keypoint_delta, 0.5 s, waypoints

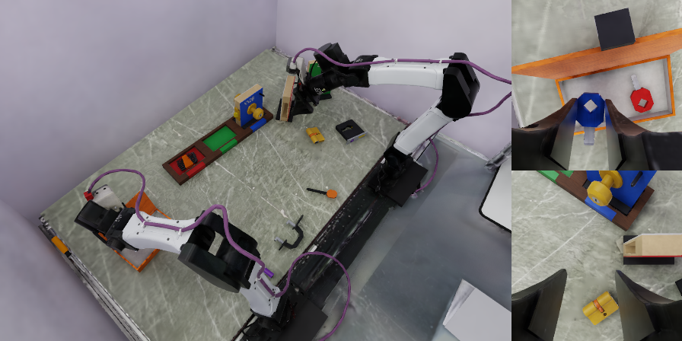R 131 777 757, -76 63 16, 21 0 98, 57. L -353 850 335, -40 80 45, 75 0 66, 32. Camera 939, 0 84 54, 100 0 0

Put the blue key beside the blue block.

R545508537497497527519509510 L502408511469491486516490529
